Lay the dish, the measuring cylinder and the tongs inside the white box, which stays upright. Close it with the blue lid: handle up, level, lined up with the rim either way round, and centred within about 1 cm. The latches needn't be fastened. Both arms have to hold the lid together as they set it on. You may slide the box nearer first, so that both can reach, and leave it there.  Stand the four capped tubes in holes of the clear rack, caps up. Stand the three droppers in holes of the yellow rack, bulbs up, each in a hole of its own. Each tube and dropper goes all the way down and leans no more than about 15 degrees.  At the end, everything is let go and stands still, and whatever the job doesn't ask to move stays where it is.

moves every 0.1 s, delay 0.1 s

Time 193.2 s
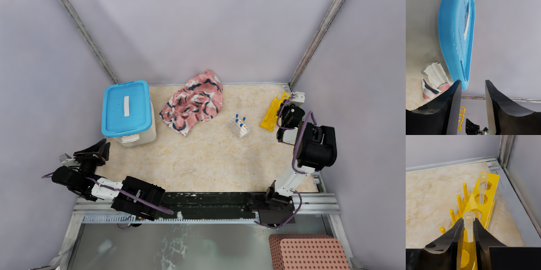C561 R604680397521510597598501479010 L391659332495507600501400507028

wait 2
R500500500499500500521
R500500500499500501521
R500500500500500501519
hold
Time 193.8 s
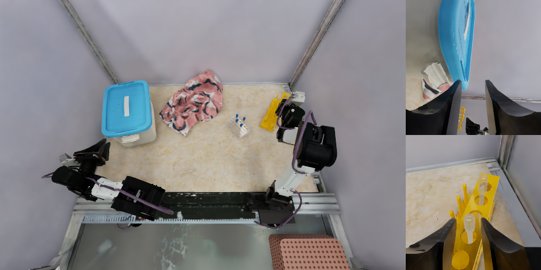C561 R604680397521509597598501478029 L391659332495507600501400507028

R500502499
R500502499
R500502499
R499501495
R498499491
R495502479496500501500
R491505467494500501500
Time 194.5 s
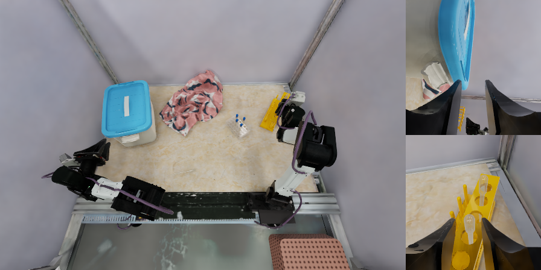C561 R604680397521509597598502478030 L391659332495507600501400507028

R481507457489500505500
R473508455485500508500
R462512448480502513500
R454518439477504517500
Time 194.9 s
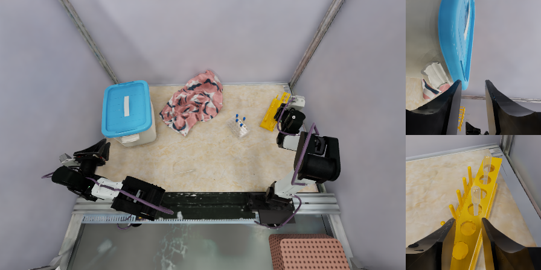C561 R599679387520517596598504479030 L391659332495507600501400507028

R447526430473506521500
R443532426471508524500
R437538429468509525500
R433543431465509525500
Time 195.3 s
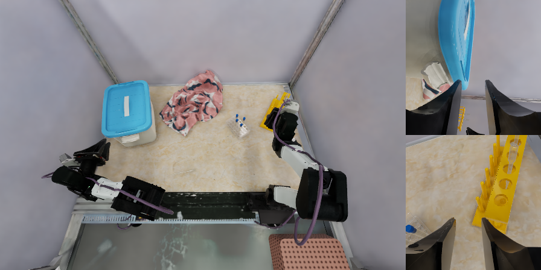C561 R580676372515534593596519478030 L391659332495507600501400507028

R433542435463511522500
R436531441464513520500
R437521446467516517500
R439522449467517514500
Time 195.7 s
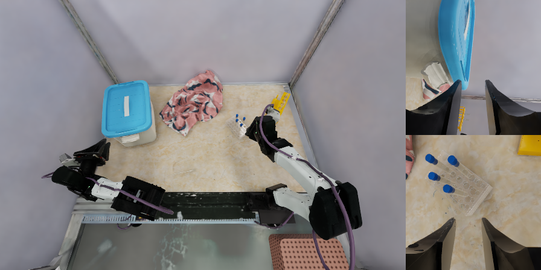C561 R553682356503562579589534470030 L391659332495507600501400507028

R438528448465517510500
R438529448465517508500
R435527447465516507500
R432525446465515508500
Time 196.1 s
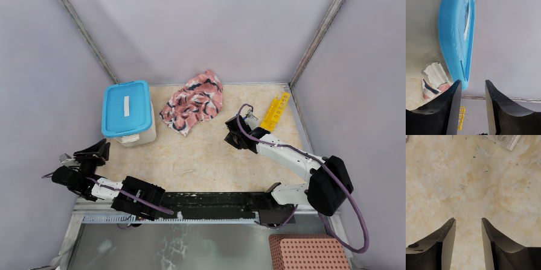C561 R527687344497582556582534454030 L391659332495507600501400507028

R432524443463514507500
R432524440462514505500
R439522442463513503500
R445521443465511501500
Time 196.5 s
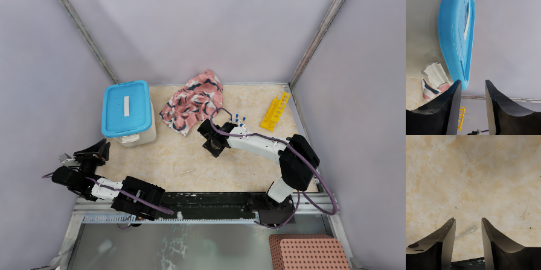C561 R501693332493595530574525438030 L391659332495507600501400507028

R458518449469511499500
R467514455473510499500
R480509464478508498500
R491506471483507497500
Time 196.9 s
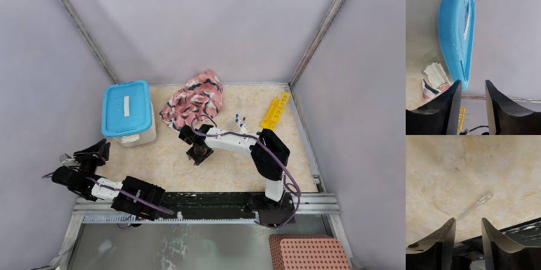C561 R483698321489599507568512428030 L391659332495507600501400507028

R501504479487504496500
R507504483490503495500
R510504486492501494500
R511505487493500494500
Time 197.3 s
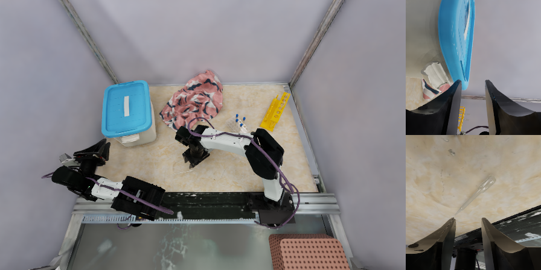C561 R480698318488599500564508424030 L391659332495507600501400507028

R511505488494500494500
R511505488494499494500
R510505489495499494500
R508503492497499496500
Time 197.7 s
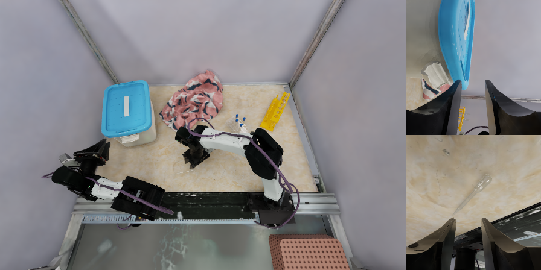C561 R481699317489599497564504423030 L391659332495507600501400507028

R505501495
R502499498
hold
hold
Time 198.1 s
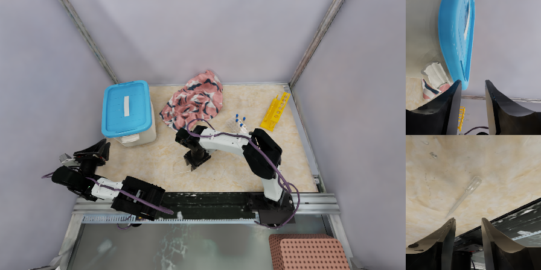C561 R482699315493600495564501424030 L391659332495507600501400507028

hold
hold
R500505500500500500513
R499511500500500500513
R498524499500499500509
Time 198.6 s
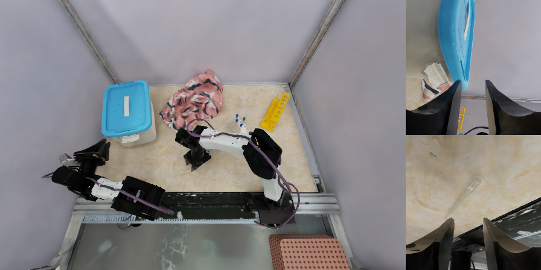C561 R482699315493600494564500424038 L391659332495507600501400507028

R498536498
R497540498
R496537499
R494525502
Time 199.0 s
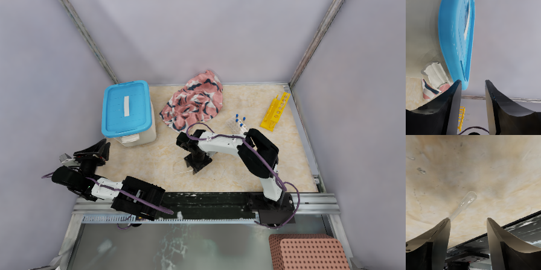C561 R483707314495600493565498424043 L391659332495507600501400507028

R494517502502500503500
R495512502
R497511501
R498509501
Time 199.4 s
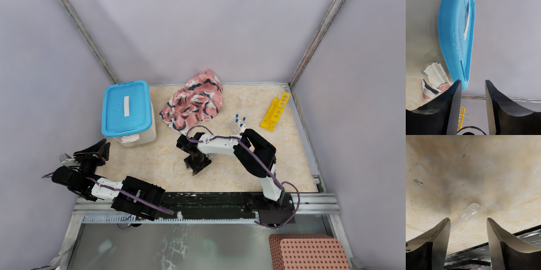C561 R482711314493600494565500424043 L391659332495507600501400507028

R498508501
R499509501
R500509500
R501508500
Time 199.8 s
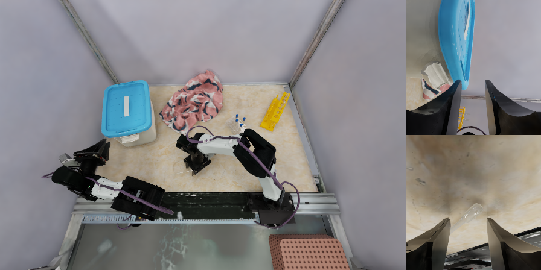C561 R481711314492600495565501424043 L391659332495507600501400507028

R501505500
hold
hold
hold
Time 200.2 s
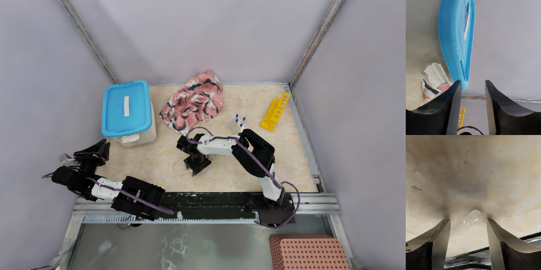C561 R481713314493600495565501424043 L391659332495507600501400507028

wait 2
R500500500500500500492
R500500500499500500492
R500500500500500500484
R500500500500500500484
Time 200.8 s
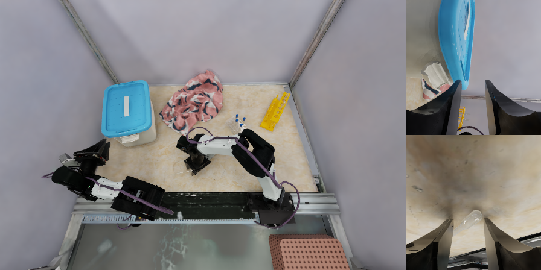C561 R481713314492600495565501424034 L391659332495507600501400507028

R500500501500500500484
R500500500500500500485
R500500500500500500487
R500500501500500500490
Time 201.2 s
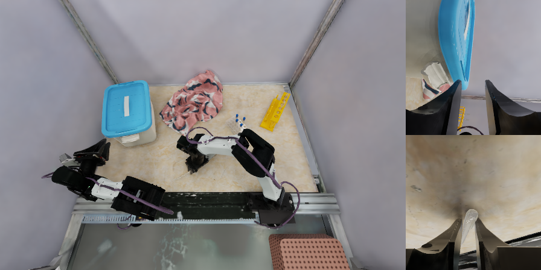C561 R481713314492600494565500424012 L391659332495507600501400507028

R500500501500500500492
R500500501500500500495
R500499500500500500495
R500499501
hold
R500495501
R500490501
R501480501
R502468503501499500491
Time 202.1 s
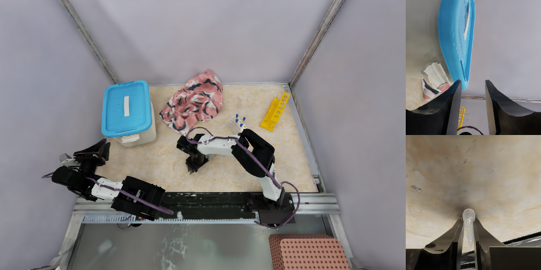C561 R481713314493600494565500424010 L391659332495507600501400507028

R516461513509495498491
R531457524516490497491
R554451535524485495491
R571450542529482492491
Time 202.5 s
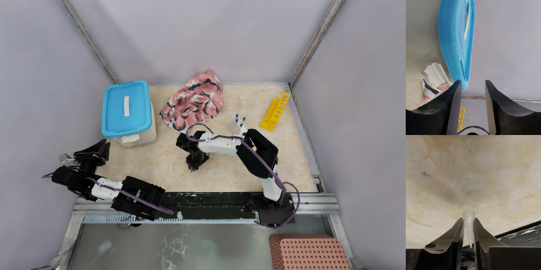C561 R484706316494600499569504427010 L391659332495507600501400507028

R585453546532481489491
R587455547533479486491
R584455550535478485491
R579453554537478485491
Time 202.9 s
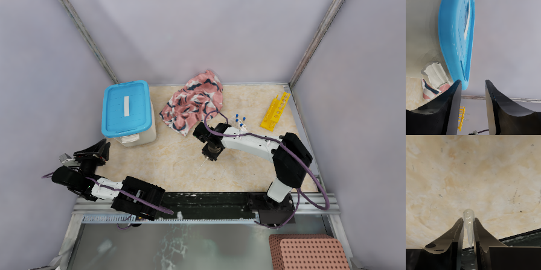C561 R506693327498597525579517441010 L391659332495507600501400507028

R577450559541480485491
R575446563544482484491
R575441565546485482491
R575436567547488481491
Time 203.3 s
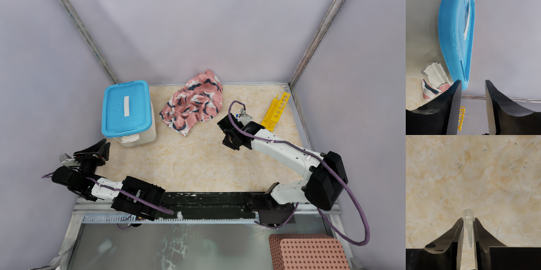C561 R529681341501584555589524462010 L391659332495507600501400507028

R575432564547491480491
R573429561547492480491
R570427556546493480491
R566427552545492480491
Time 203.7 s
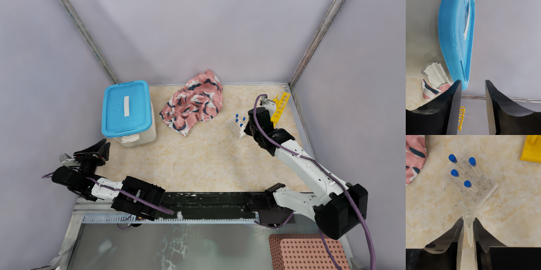C561 R554667357508557582595521475010 L391659332495507600501400507028

R564434545539494480491
R564441539535496479491
R551449532529495480491
R539458528524493481491
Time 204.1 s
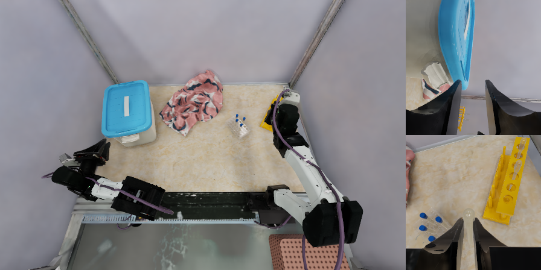C561 R578656369518530594597511478010 L391659332495507600501400507028

R519472529518492485491
R507481531514493490491
R500489528512494493491
R501492522511496495491
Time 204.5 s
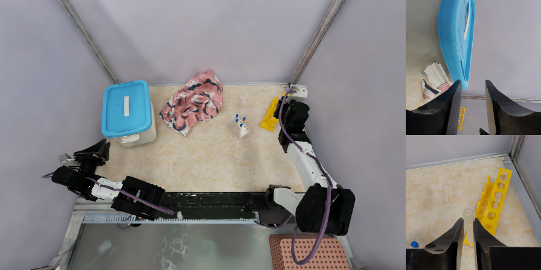C561 R586655377517520597598502483010 L391659332495507600501400507028

R501487515512497496491
R501485510512498497491
R502483506511499497491
R502482504510500497491
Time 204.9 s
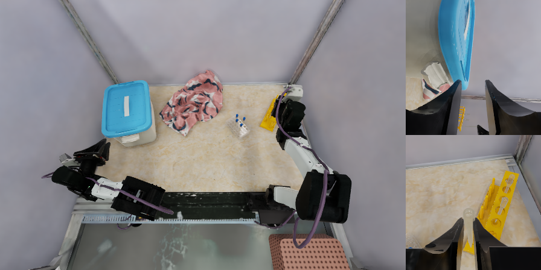C561 R585658381514518597599501485010 L391659332495507600501400507028

R502481503509500497491
R502482502509500497491
R503483502508500498491
R503484502508500498491
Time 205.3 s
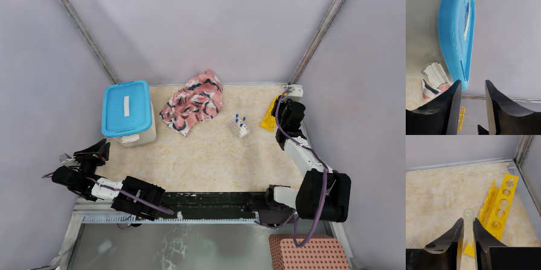C561 R585657381514516598599501485010 L391659332495507600501400507028

R502484502507500498491
R502487501506500498491
R501490500504500499491
R501494500
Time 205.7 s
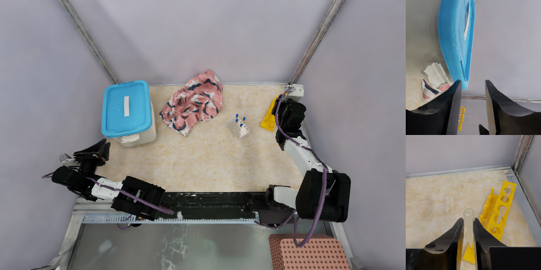C561 R585655382514511598599500485010 L391659332495507600501400507028

R500496499
R500497499
R499498499
hold
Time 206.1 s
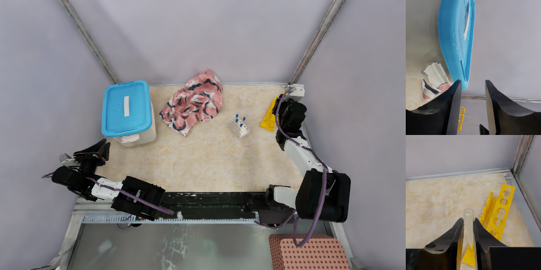C561 R586654382514510598599500485010 L391659332495507600501400507028

hold
hold
hold
hold
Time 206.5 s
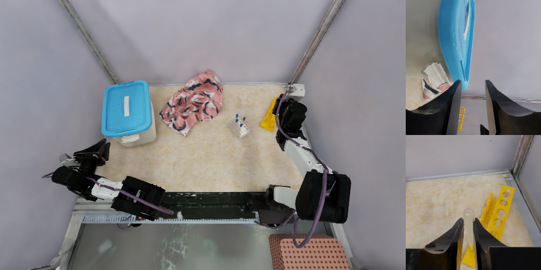C561 R586653382514509599599500485010 L391659332495507600501400507028

hold
R500496500
R500490499498500501491
R499490493
R498488488499500502491
R497491486
R497497487
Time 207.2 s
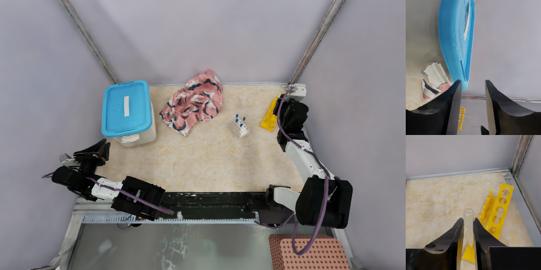C561 R585651379514510598599500486010 L391659332495507600501400507028

R498505492
R499513496496500502491
R499514499496500502491
R499512499496500502491
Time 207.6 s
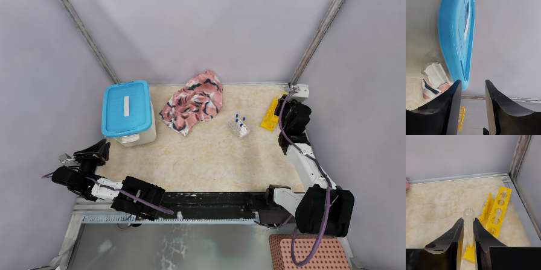C561 R585648377514508599599500486010 L391659332495507600501400507028

R499511500497500502491
R499510500497500502491
R499509500497500501491
R499507500
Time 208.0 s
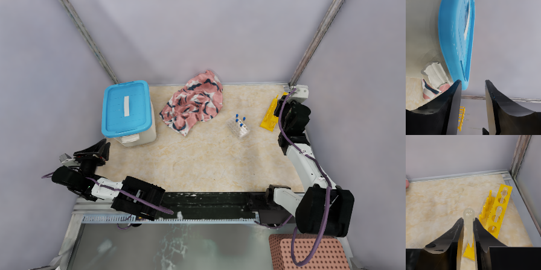C561 R585649377514509599599501485010 L391659332495507600501400507028

R500506501
R500504501
R501503501
R500502501
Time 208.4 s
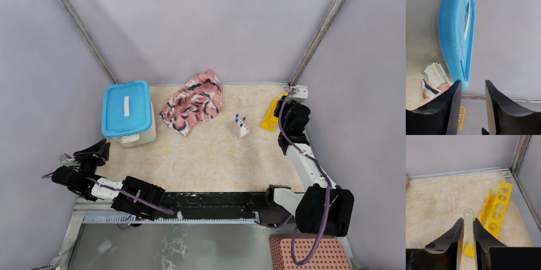C561 R585650377514510598599501485010 L391659332495507600501400507028

hold
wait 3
R509499501501502500491
R517499503501503500491
R527501507501505500491
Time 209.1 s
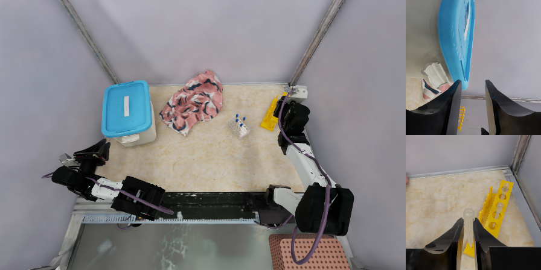C561 R586651377515512598599501485010 L391659332495507600501400507028

R534499511502507500491
R525494515504504499491
R515487519506502499491
R506477519508499499491
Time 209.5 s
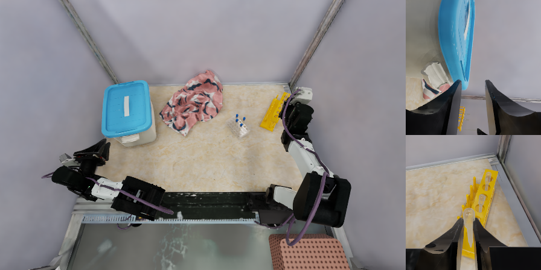C561 R595659378522518596597501477010 L391659332495507600501400507028

R504472518510499498491
R503471513510499498491
R502473510509499498491
R502474508508499498491
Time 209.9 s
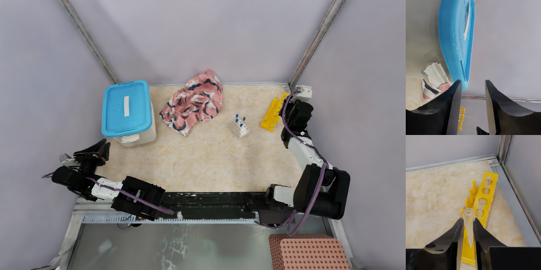C561 R596659381522518596597501477010 L391659332495507600501400507028

R501474507508499498491
R501475507508499499491
R502475507508499498491
R502477506507499499491
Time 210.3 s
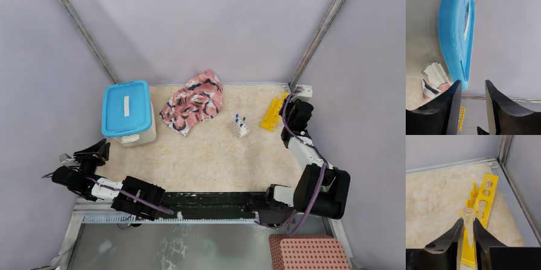C561 R596657382522516596597501478010 L391659332495507600501400507028

R501485504505500499491
R500494502
hold
R499503499
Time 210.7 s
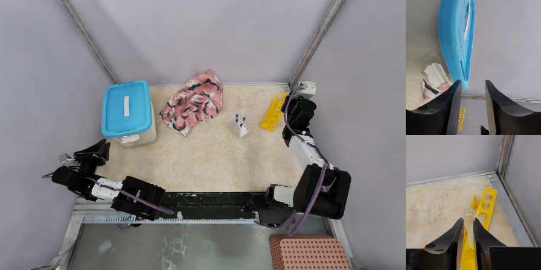C561 R596652383522509597598501478010 L391659332495507600501400507028

R499503499
R499503499
R500503499
R500503499
R501503499
R501503499
R501503499
R500503499
R499508499
R499512499
R499523499
R498534499498500500491
R498539499
R499535500
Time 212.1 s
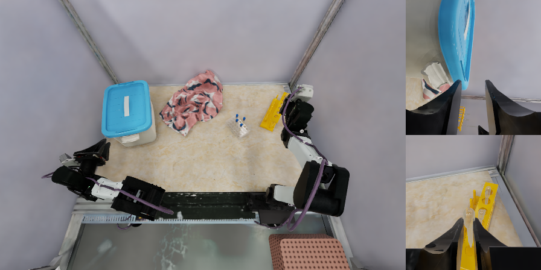C561 R596659383522512597598501478010 L391659332495507600501400507028

R499532501
R499532502504500499491
R499534502504500499491
R499531502504500499491
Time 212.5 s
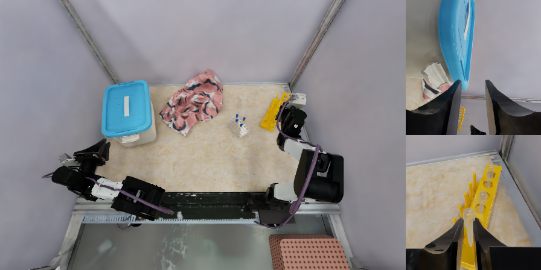C561 R596672383522515596598501478010 L391659332495507600501400507028

R499521502506500499491
R499513502507500499491
R499505502507500499491
R499501501506500499491
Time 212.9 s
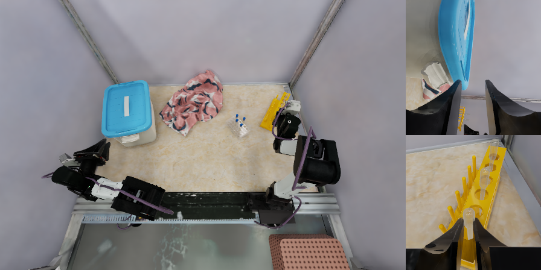C561 R596682384522515596598501478010 L391659332495507600501400507028

R499499500504500499491
R498499498
R498500498
R498501497
